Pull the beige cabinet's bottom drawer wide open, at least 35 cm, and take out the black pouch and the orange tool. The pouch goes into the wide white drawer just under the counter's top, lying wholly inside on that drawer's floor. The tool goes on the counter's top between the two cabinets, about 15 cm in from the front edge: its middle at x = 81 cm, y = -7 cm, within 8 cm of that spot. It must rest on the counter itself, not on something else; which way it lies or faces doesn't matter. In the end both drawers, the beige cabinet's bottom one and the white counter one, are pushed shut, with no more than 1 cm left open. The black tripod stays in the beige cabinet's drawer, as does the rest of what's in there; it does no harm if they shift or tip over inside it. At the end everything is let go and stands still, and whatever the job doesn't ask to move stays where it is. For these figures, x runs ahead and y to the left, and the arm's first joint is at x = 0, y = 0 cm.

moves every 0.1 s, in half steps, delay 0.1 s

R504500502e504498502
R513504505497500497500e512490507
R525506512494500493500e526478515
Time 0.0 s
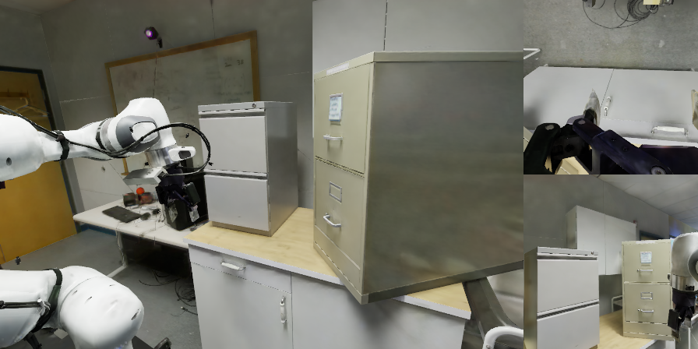C514 R439583427518598505415513552091e377529318

R544512525489498489500e545462527
R562518538485498483500e566448544
R574524556482496480500e584434563
R584528574480494475500e598426583
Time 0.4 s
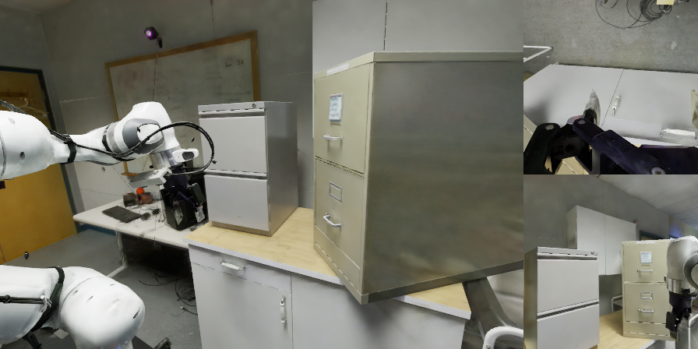C514 R445585428524597500416521549091e381525321

R589534593477490471500e608422605
R592542613477486467500e612424628
R590552634476482464500e609430651
R582566653477476460500e602442672
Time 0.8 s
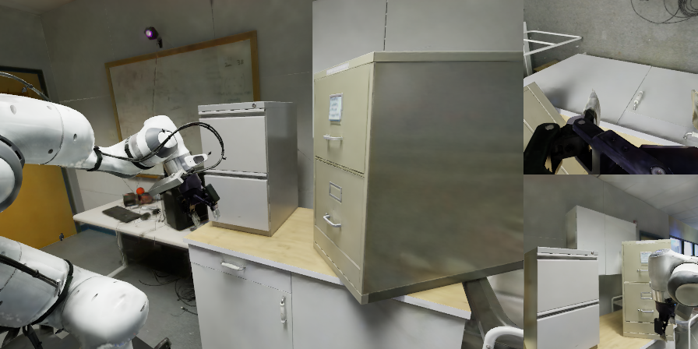C514 R457591439540591492418540541091e394516332

R571580670478470459500e590456691
R557594683481464457500e577474702
R538608693481458456500e560492713
R516620697483454456500e540512718
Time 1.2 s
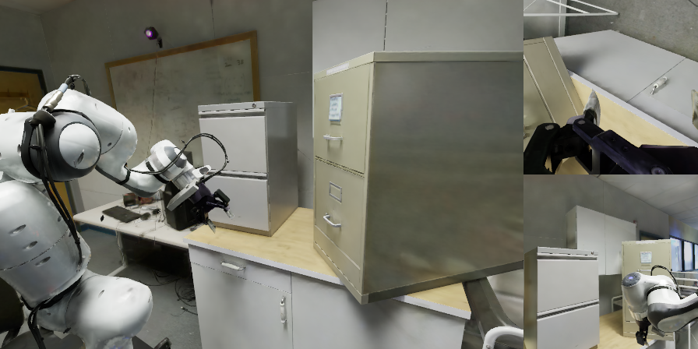C514 R466603461560579492423561521091e406510355

R494634699485448457500e521530718
R474648695486444460500e501548712
R454658685487440464500e484564701
R440664668487438469500e467578685
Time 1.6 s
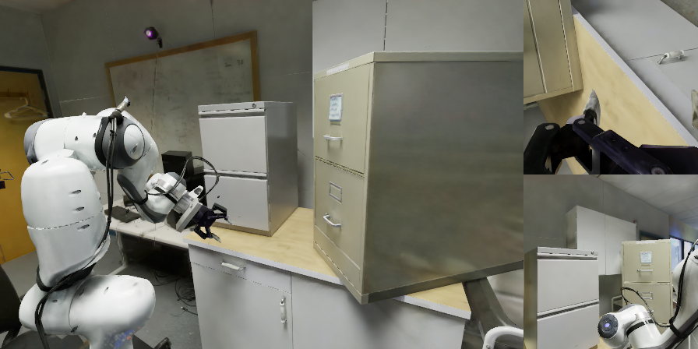C514 R464623486576564505436577495091e409513384

R430666649488438471500e453586667
R425662629486440475500e445592648
R423658609488442478500e441594627
R427646589488446482500e441592608
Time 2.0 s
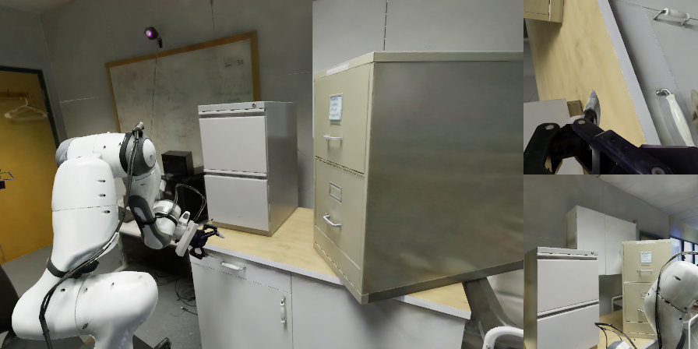C514 R452648505580554526453583470091e404524407

R434632572488452487500e445584587
R445610555491460490500e453574567
R458584545492468492500e462560549
R472554536497478497500e474542532
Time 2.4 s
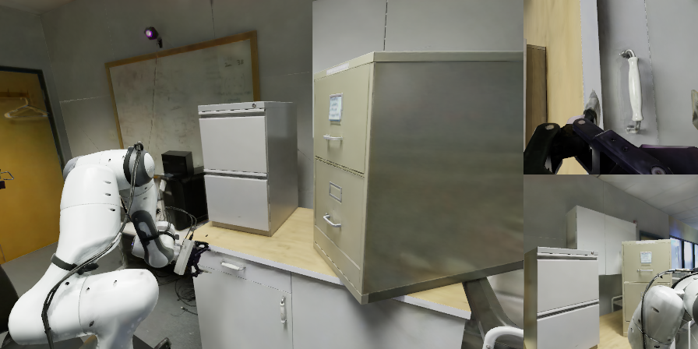C514 R441669512576551541468583455091e396535419

R486528529499486497500e485524520
R496508524502492501500
R500500522
R501498520
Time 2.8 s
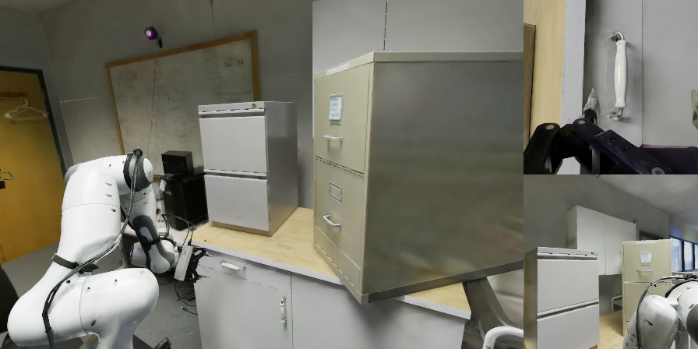C514 R439674514574551544473583451091e394539422

R501498518
R502500516
R502500512
R501502507
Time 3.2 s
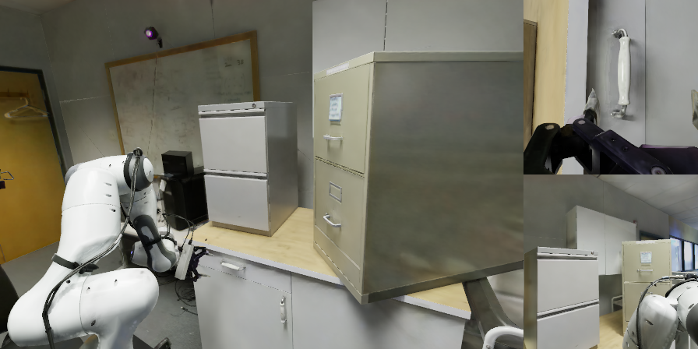C514 R439674515573551546473583451091e394539422

R498502504
hold
hold
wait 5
R513506505501500498460
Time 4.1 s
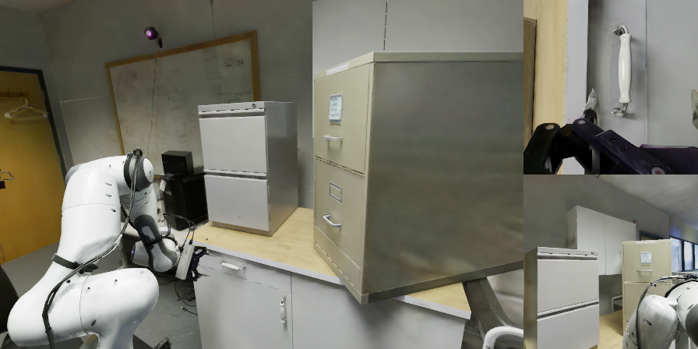C514 R439674516573551546473583452091e394540423

R524512514501500498460
R542524524500500500460
R555534534500502500460
R564542539499502502466
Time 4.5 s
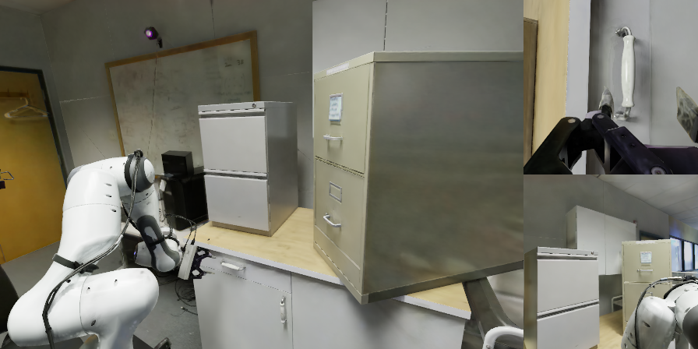C514 R442675518573550547474584452063e394541424

R569546543499502502476
R565546542499500502486
R559542541
R543534533
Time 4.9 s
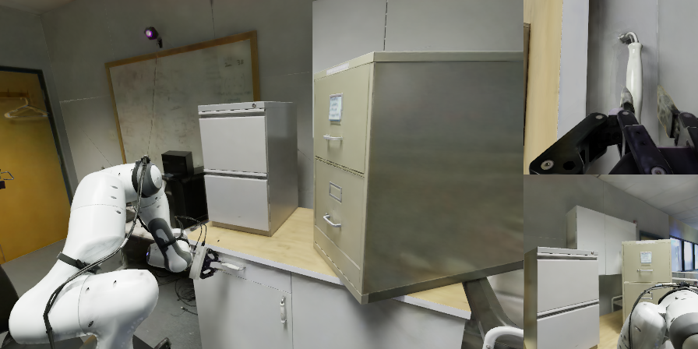C514 R452680523573550546473583452033e397547429

R528526527
R515516517
R506510511
R503506508
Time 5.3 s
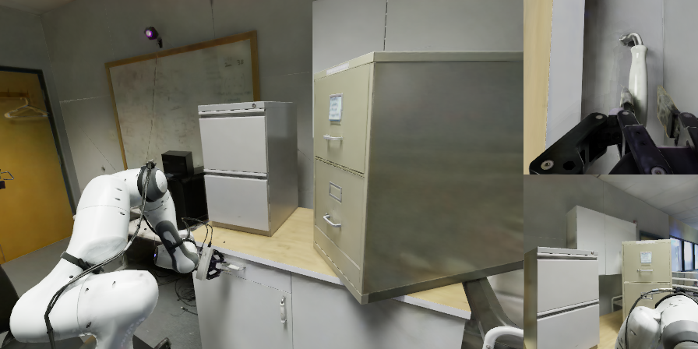C514 R456683526573550546474583452033e399551432

R502504505
R503504503499500502467
R504504502499500502467
R504504502499500502470
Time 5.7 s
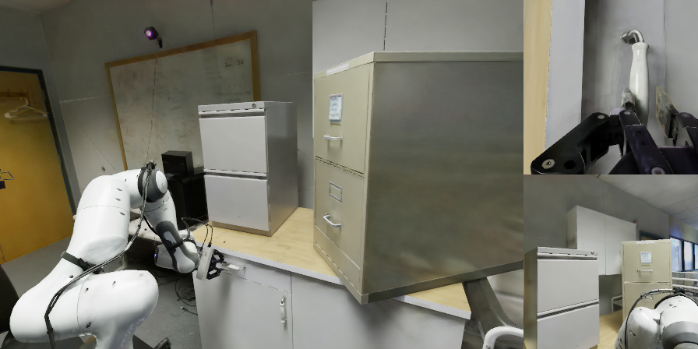C514 R456684526573550546474584452026e399552432

R504504502499500502480
R502502501499500502488
R502502501499500502488
R502502501499500502488
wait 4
R495502487
R487502473
R472502447
R457502422
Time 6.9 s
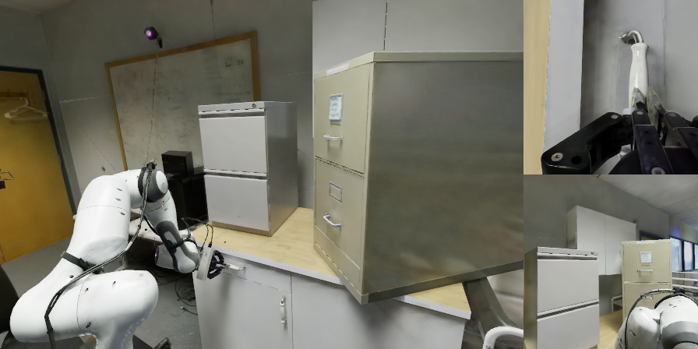C514 R456684526573550547473584452013e399551432

R456502417
R443502397
R436502383
R435502380
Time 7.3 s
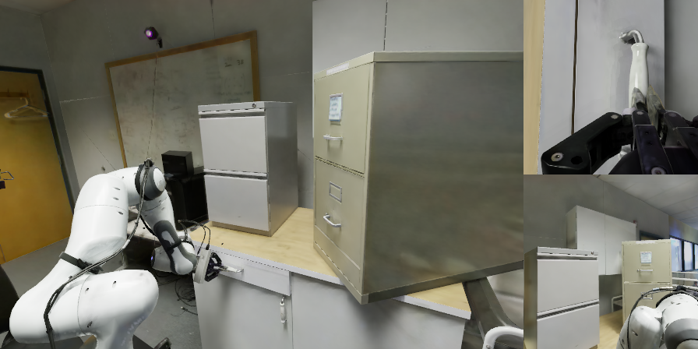C514 R453684521573550547474584452013e397549430

R430502372
R427502368
R430502372
R428502371
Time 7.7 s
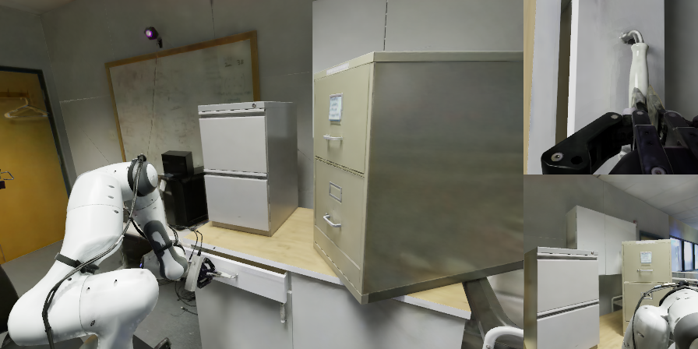C514 R447684510573549547474584453013e394545427

R427502368
R431502374
R428502371
R426502370
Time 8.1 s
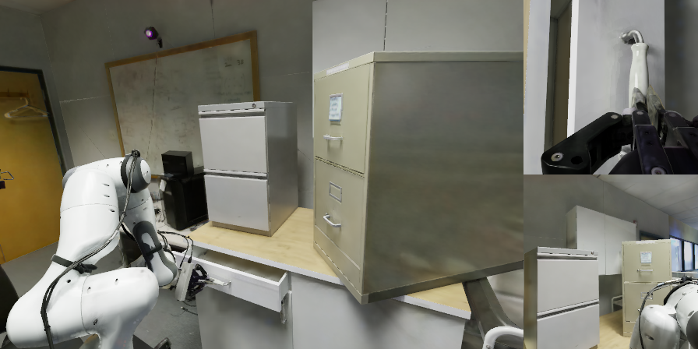C514 R441684500573549548474584453013e391541423

R429502373
R433502379
R439502391
R445502402
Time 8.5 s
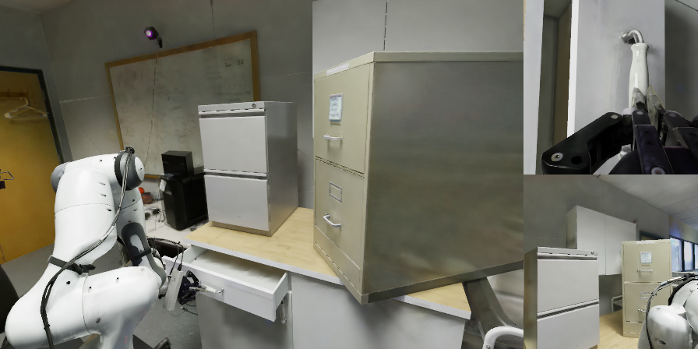C514 R434684487573549548474584453013e388537419

R451502413
R457502422
R460502429
R469502444
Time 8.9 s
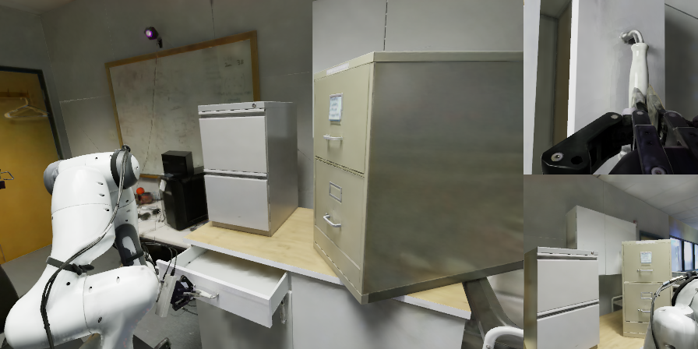C514 R431684481573549548474584453013e386536417

R476502458
R481502468
R485502474
R486502475
R486502475
R486502475
R486502475
R486502475
R486502475
R486502477
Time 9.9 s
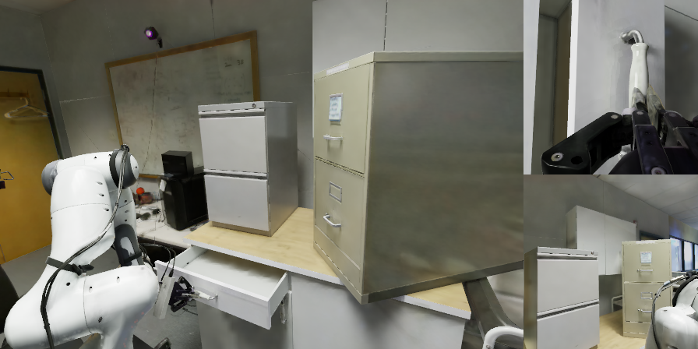C514 R430684479573549548474584453013e386535416

R488502478
R490502483
R492502484
R491502485
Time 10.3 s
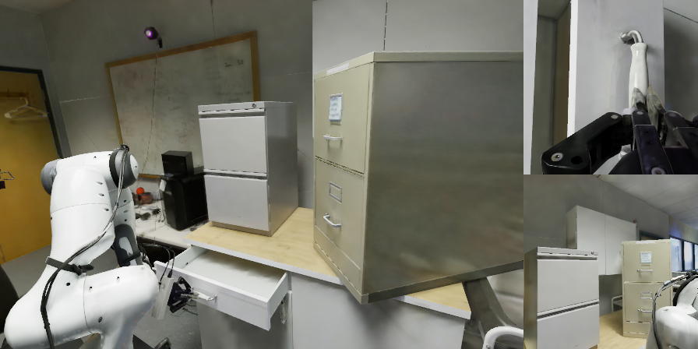C514 R429684478573550547473584453013e386535416

R493502486
R494502489
R494502489
R495502491
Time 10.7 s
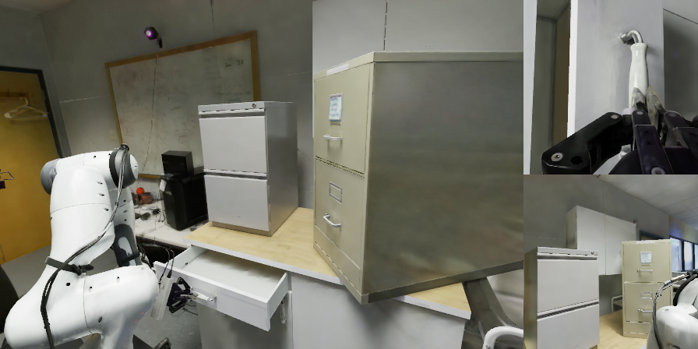C514 R429684477573550547473584453013e386535416

R495502491
R496502494
R497502497
hold
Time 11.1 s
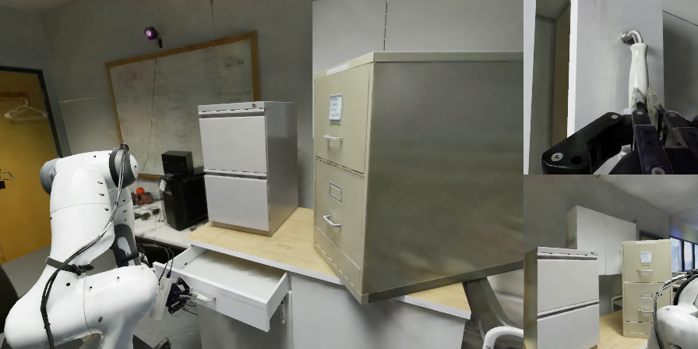C514 R428684476573550546472583452013e386534415

hold
hold
R500500500500500500523
R500500500500500500523
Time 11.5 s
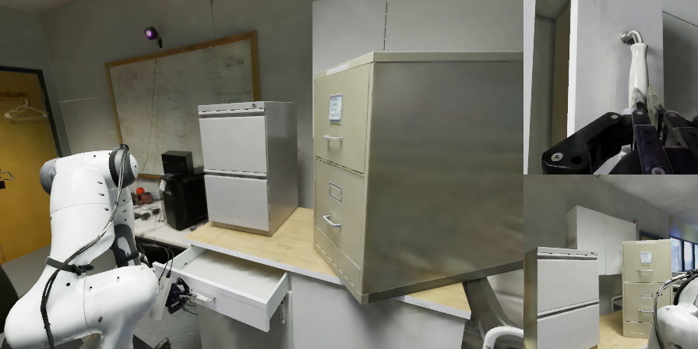C514 R428684476573551546472583452013e386534415

R483486489500500500522
R470468483503500497513
R469448481504502495500
R472438480504504495500
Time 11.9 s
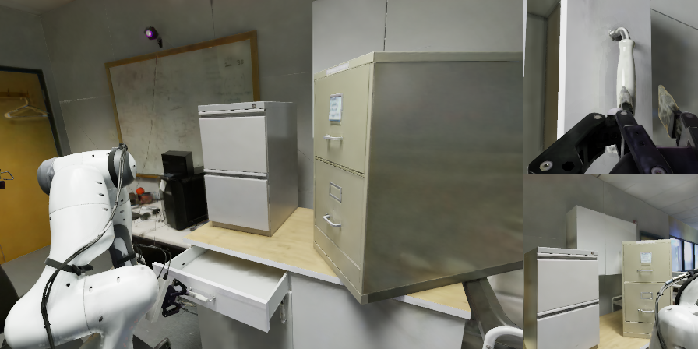C514 R424684473572553545471582450036e385533414

R497424481504510495500
R528408490505516493500
R562400502506520492500
R581398507508520492500
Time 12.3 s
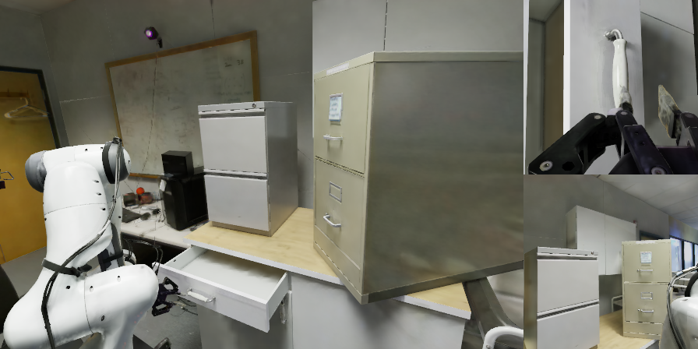C514 R418679469572556541467580450036e386528408

R608396512508520492500
R628396509507522494500
R646390508506524496500
R616412507504518495500
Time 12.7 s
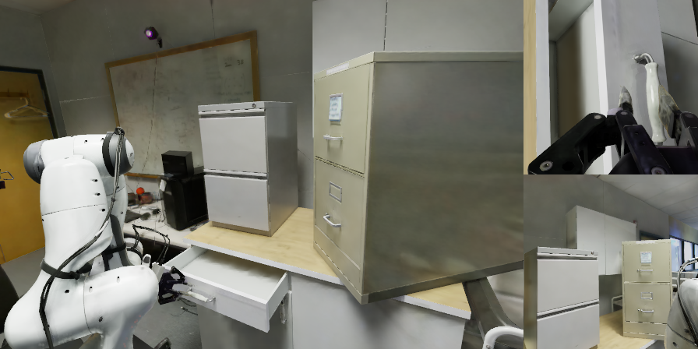C514 R426670469575555537464580453036e391522402

R621412506505518498500
R628408505504518500500
R645400505504522500500
R621418505504518500500
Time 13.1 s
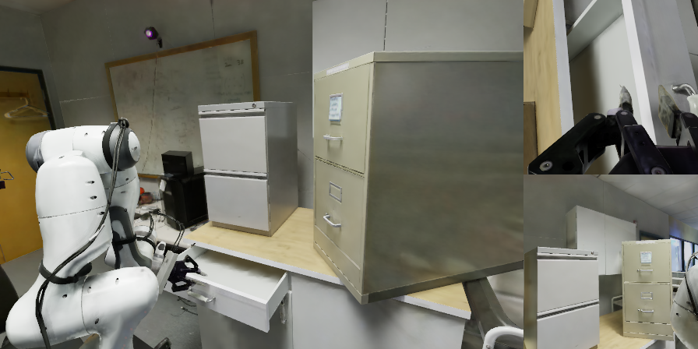C514 R442658470577556530458580457036e401517394

R627414502505518498500
R631412502503518497500
R646404502503520497500
R622422503503516497500
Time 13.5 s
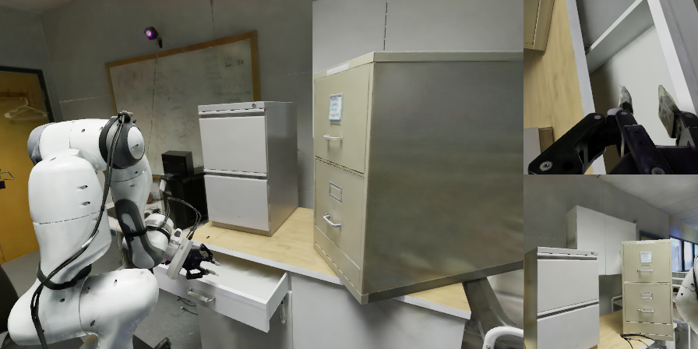C514 R456649470578558524453579461036e407513386

R628418503503518497500
R635414504503520497500
R654406505503522497500
R626424504503518497500
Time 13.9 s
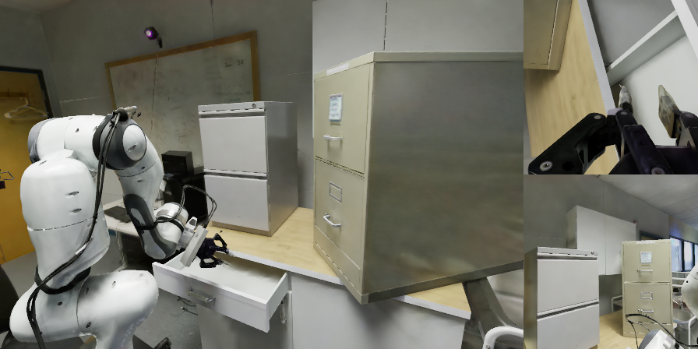C514 R470639471578559519449579465036e412512379

R633420503502520496500
R637418498502522496500
R654408499500524494500
R628426499500518494500
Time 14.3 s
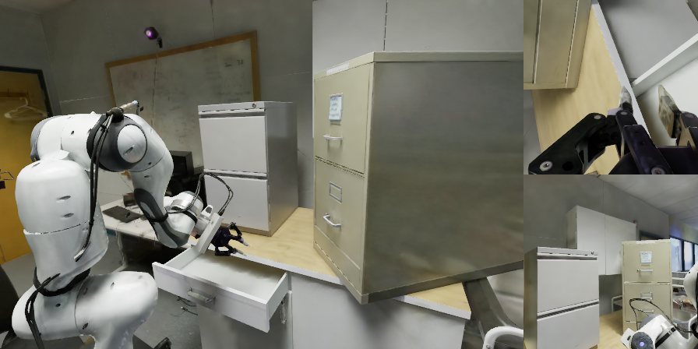C514 R483631472578560515446578468036e415511375

R635424497500520494500
R640422495500522496500
R658412494500524496500
R632430494499520493500
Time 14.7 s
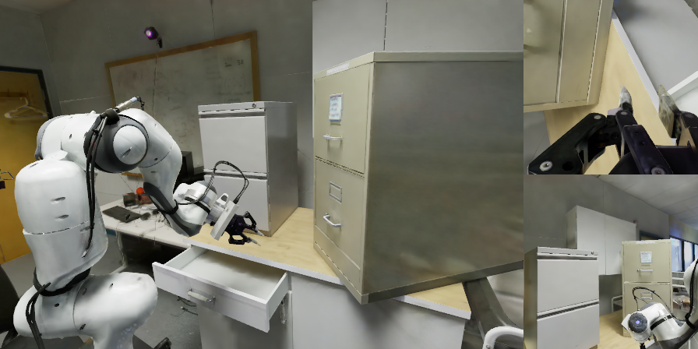C514 R497622473579561510443578473036e417511374

R639430494499520493500
R645432495497522492500
R662422495497526492500
R636438495495522491500
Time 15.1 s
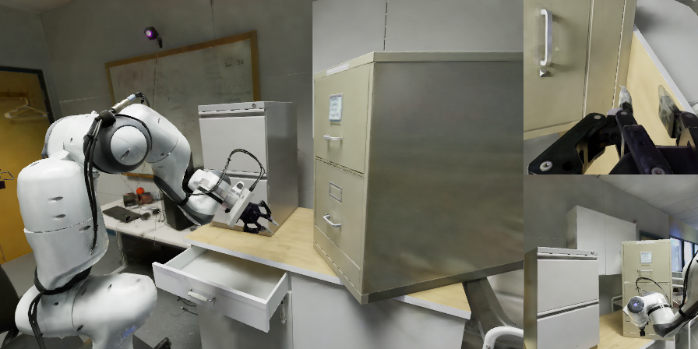C514 R513611473578562505440577479036e419512375

R642434496496522490500
R647432495496522490500
R663420493496526490500
R638436492495522491500
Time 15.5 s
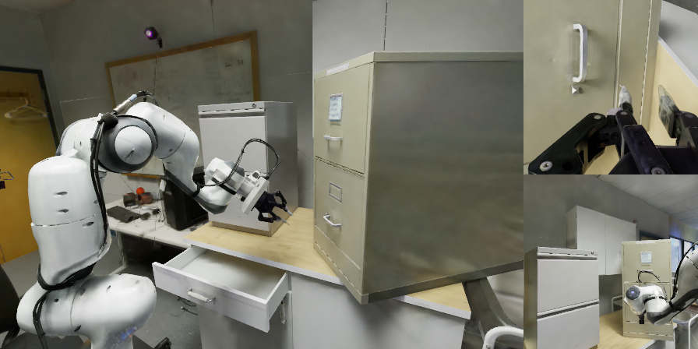C514 R528602474579562500439578484036e420513381

R601456490493516491500
R567478489493512491500
R549490486493510491500
R544490481495510491500
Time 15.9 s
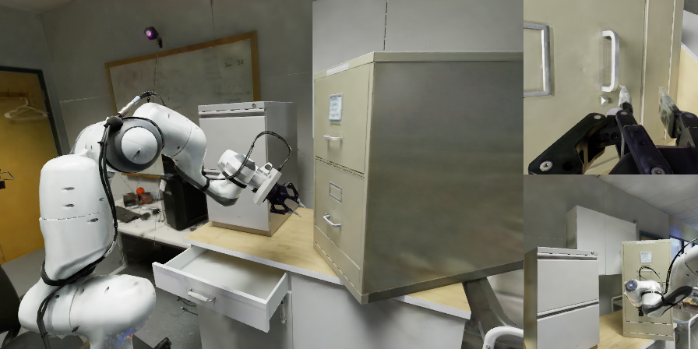C514 R538596476579561497439578486036e421515386

R543488479495510491500
R538486481496510494500
R526488485496508494500
R513492490497506497500
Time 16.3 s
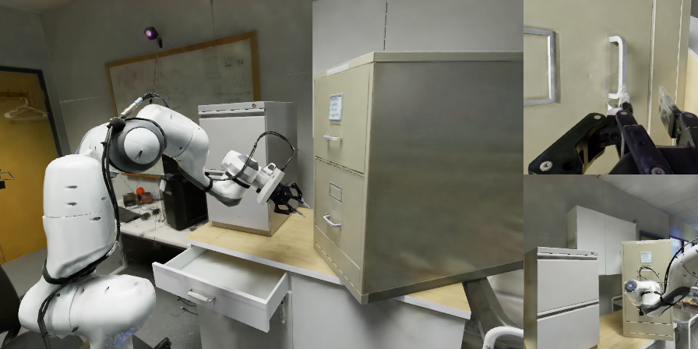C514 R542596474580560494440579487036e422515388

R502496494
R497498497
R494500498
R494500498
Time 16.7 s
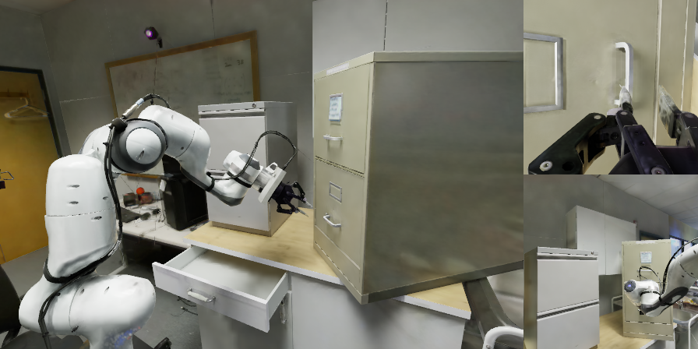C514 R544595473581558492441580487036e422516390

R494500500
R494500500
R494500500
R494500500
R494500498
R494500498
R496500498
R496500498
R519516497502500501494
R539530494500500500494
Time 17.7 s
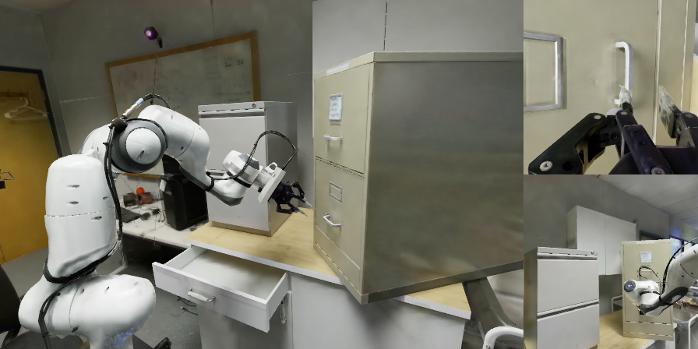C514 R544595474581558492441580487035e422516390

R565548494500500500495
R585562498
R580554505
R578546510
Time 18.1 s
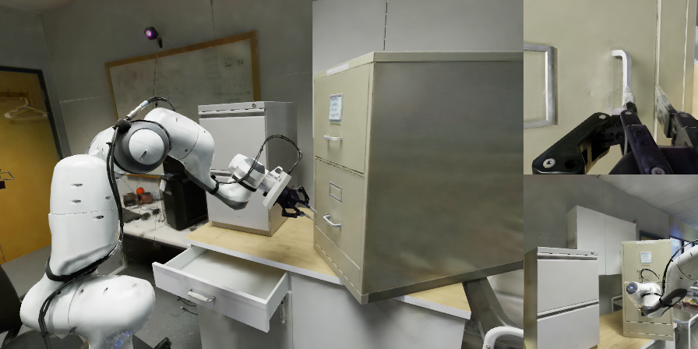C514 R548599471580559491440579487029e424517392

R571540516
R560530518
R551524519
R541516517
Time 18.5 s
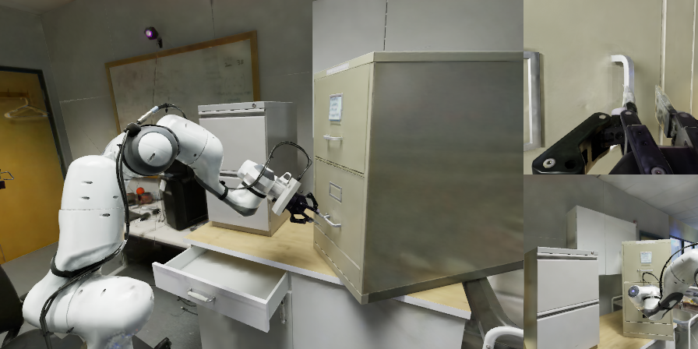C514 R556605470580559490440579488029e427521398

R532510517
R526506515
R523506514
R523506514501496498471
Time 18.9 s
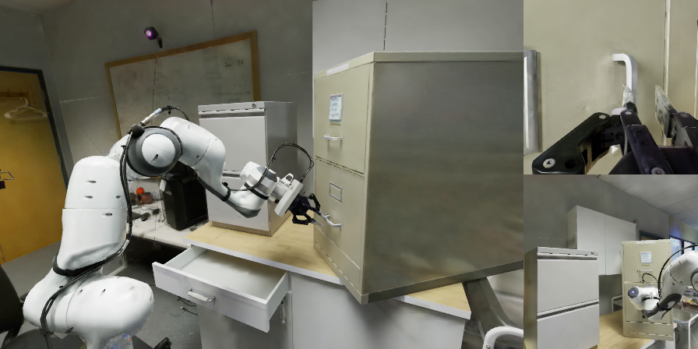C514 R558606471580559490440579488029e428522399

R521506511500496500471
R520506510500496500474
R512508507500496500484
R505506504500496500488
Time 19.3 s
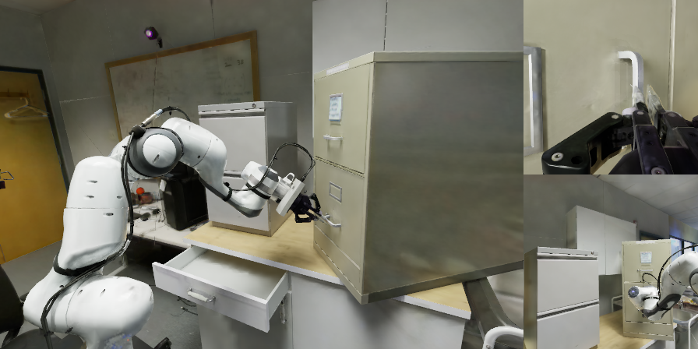C514 R560606471581558491441580488012e428522400

R505506504500496500488
R505506504500496500488
R505506504
R505506504
R505506504
R505506504
R489506500
R475506498
R445506491
R415506485
R412506483
R385506479
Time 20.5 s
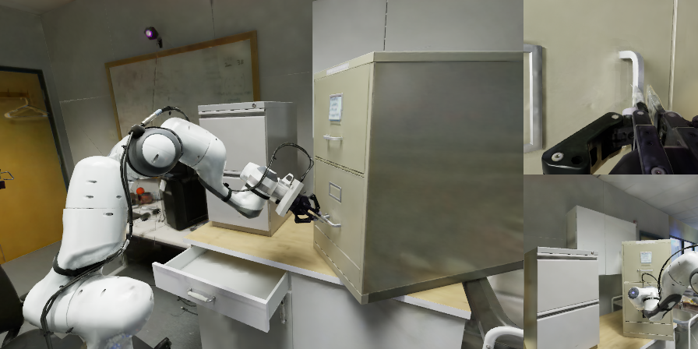C514 R559606471582557491442581487012e427522399

R366506473
R350506471
R338506468
R334506466502500505490
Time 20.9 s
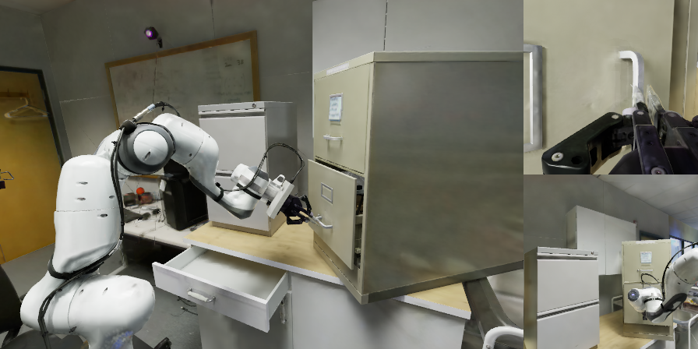C514 R549606469582556491443581487012e424519394

R362506473502498505490
R364506472502498505490
R364506472502498505490
R356506471
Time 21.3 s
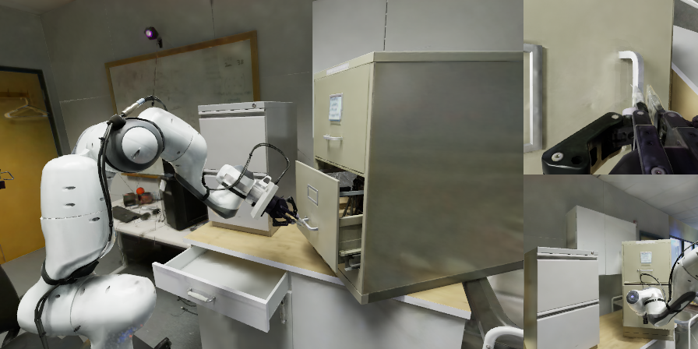C514 R538606467582557490442580487012e421515387

R348506470
R341506467505496504490
R338506468506496502490
R338506468506496502490
